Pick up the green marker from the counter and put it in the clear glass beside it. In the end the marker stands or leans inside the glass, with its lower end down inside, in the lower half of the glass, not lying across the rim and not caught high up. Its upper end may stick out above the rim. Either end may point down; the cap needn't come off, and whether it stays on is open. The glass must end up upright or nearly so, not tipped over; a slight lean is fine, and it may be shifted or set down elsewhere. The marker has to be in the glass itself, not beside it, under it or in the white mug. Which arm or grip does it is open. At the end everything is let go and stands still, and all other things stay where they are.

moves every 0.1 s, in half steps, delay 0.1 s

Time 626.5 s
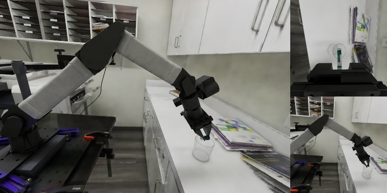C519 R567569341551583522585447505013

R537368489447484467490
R534378490448484470490
R533388492446484473490
R534396495447484476490
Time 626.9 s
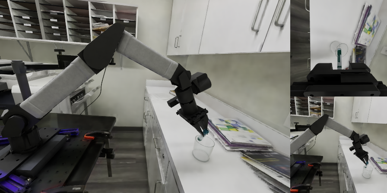C519 R566563343550586506581451531013

R535408497449484477490
R533428496453486481490
R528446489460490487490
R528454489464490487490
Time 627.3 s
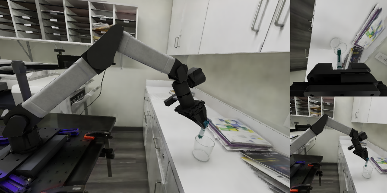C519 R567559346551586494576459550013

R530448493465490485490
R530442499465490485490
R528440498472494484490
R526442493482498482490
